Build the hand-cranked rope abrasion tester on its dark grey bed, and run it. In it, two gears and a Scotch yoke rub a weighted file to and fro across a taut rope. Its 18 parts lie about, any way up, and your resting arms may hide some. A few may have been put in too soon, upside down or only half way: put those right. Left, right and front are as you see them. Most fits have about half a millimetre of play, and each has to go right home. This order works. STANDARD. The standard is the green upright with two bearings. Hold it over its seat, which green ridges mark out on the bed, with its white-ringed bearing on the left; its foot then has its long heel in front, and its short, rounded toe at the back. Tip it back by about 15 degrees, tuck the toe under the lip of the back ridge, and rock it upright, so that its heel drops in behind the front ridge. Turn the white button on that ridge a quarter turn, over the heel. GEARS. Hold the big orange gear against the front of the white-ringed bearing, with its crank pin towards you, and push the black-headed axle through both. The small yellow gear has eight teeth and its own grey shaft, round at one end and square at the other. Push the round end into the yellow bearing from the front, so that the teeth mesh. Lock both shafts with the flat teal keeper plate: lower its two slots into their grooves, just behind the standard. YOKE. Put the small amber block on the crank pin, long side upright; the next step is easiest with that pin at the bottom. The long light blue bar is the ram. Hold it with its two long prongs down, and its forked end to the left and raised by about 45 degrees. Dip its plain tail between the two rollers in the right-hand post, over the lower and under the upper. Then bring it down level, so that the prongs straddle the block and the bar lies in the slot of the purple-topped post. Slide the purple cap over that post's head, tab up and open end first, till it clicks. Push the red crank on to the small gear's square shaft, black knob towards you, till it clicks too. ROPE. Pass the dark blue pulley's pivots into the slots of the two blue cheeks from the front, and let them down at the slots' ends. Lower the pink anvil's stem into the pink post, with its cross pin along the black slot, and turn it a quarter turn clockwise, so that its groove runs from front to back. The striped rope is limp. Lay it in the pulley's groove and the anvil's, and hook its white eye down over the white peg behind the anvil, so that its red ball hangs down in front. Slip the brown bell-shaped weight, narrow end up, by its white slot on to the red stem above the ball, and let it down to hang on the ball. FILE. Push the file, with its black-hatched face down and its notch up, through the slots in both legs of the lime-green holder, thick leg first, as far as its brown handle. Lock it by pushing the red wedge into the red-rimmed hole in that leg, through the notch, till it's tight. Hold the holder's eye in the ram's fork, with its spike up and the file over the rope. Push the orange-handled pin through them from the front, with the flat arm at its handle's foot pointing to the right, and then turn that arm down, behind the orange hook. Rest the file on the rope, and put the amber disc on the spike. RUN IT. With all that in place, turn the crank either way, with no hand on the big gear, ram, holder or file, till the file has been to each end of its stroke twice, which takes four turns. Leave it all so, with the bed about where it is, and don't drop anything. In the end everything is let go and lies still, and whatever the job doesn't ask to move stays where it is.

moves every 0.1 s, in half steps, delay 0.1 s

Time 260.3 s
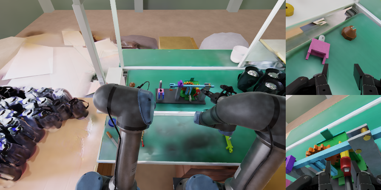C550 R603688418478543588586550497034 L483717431469558575577468556042

L461522492489508543500
L470518492489508537500
L474514493490506531500
L480512494493504524500
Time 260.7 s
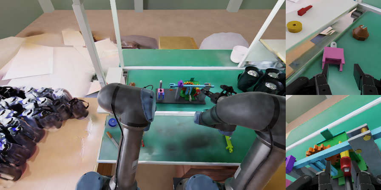C550 R603688418478543588586550497034 L476721430459554573584492554042

L487508495493502518500
L493506495496502511500
hold
hold
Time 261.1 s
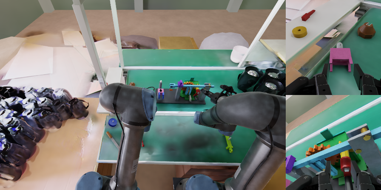C550 R603688418478543588586550497034 L474722429455553572585500553042

hold
hold
hold
L496506509500500500526
L492512518500500500526
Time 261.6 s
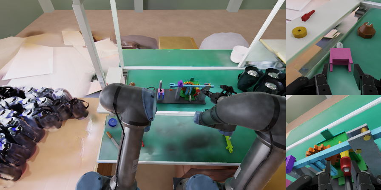C550 R603688418478543588586550497034 L474722430455553572585501553050

L487516527500500498524
L485518526500500498511
L485518526
L485516524
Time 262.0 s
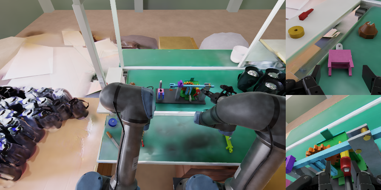C550 R603688418478543588586550497034 L472725434455553572585500553068

L487514525
L485516524
L485516526
L485516524
